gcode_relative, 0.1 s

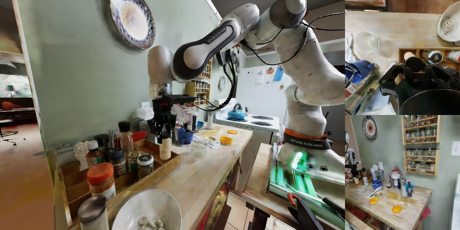R 421 453 131, -9 -1 -100, -3 100 -1, 49. Camera 109 742 316, 67 -72 -19, -73 -68 1

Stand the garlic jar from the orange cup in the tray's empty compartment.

G91 G1 X0.0 Y0.2 Z-2.9 A-0.1 B-0.2 C0.0 S8.7
